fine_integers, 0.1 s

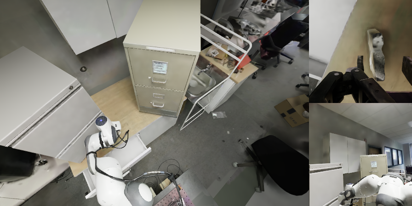R 728 94 127, 7 2 -100, 88 48 8, 55. Camera 284 -8 1178, 42 -28 -86, -55 -83 0
72840,9445,12717,15770,26571,891,5461

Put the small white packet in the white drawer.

73911,9509,10303,14728,26764,-859,5392
